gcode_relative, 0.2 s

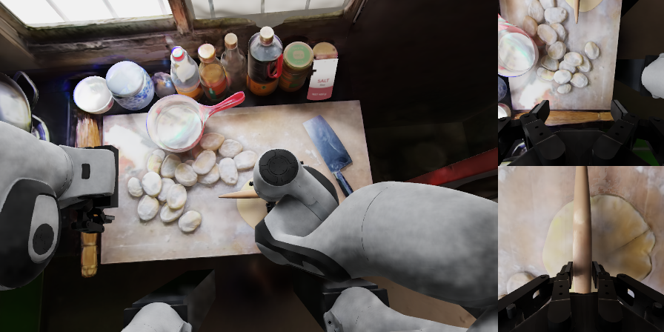R 343 -57 61, 0 -1 -100, -100 -1 0, 26. L 327 272 320, -1 -2 -100, -100 -2 1, 85. Camera 232 5 908, 22 -1 -98, -7 -100 0

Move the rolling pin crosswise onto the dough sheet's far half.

T1 G91 G1 X4.0 Y0.1 Z-2.5 A0.0 B0.0 C0.0 S0.3
